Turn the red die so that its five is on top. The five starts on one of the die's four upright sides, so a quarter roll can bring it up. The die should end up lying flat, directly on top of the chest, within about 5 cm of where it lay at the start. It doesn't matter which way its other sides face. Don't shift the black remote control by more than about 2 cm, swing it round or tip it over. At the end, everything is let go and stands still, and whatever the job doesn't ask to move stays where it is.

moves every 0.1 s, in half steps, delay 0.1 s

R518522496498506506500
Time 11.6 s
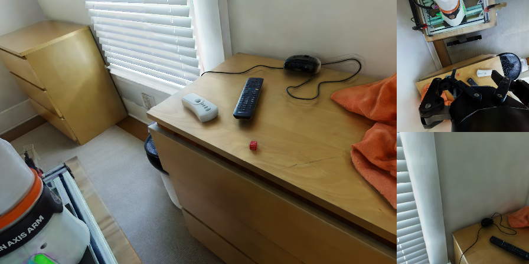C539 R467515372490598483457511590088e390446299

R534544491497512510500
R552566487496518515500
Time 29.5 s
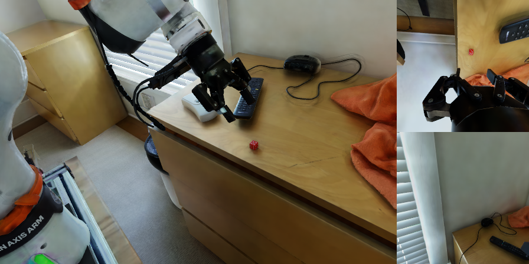C539 R507590368546579459567500574070e423449341

hold
hold
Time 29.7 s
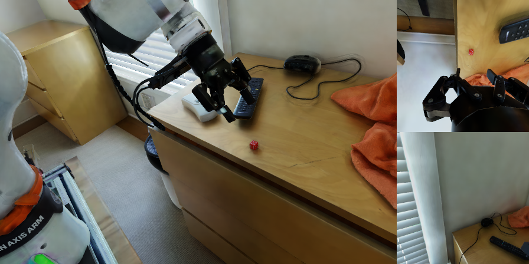C539 R507590368546579459567500574070e423449341

hold
hold
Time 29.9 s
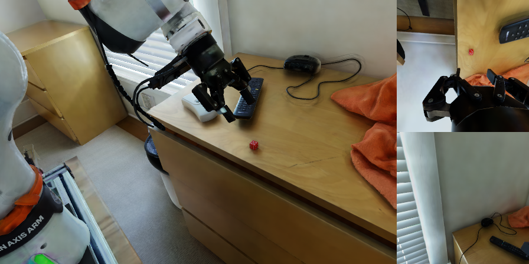C539 R507590368546579459567500574070e423449341

hold
hold
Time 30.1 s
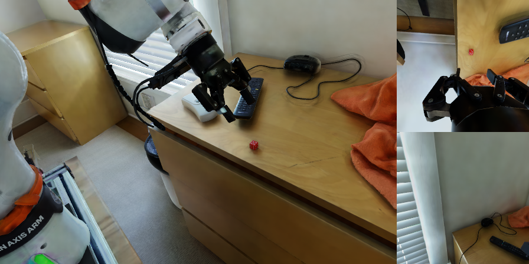C539 R507590368546579459567500574070e423449341

hold
hold
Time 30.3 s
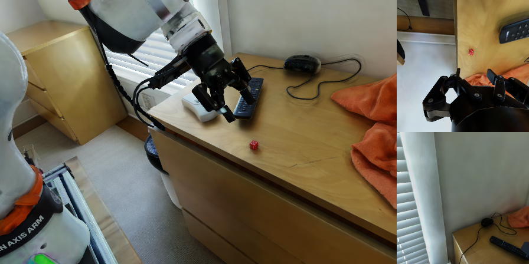C539 R507590368546579459567500574070e423449341

hold
hold
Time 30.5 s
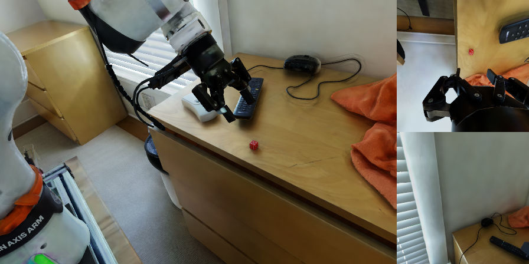C539 R507590368546579459567500574070e423449341

done
